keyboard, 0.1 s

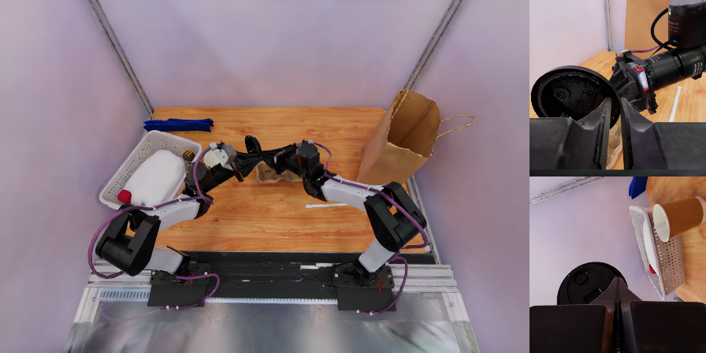R -16 739 529, -72 21 67, -2 95 -32, 0. L -29 699 485, 85 -21 48, 50 3 -86, 11. Camera 954, -1 86 51, 100 1 0

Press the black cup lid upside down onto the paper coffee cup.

L> x7
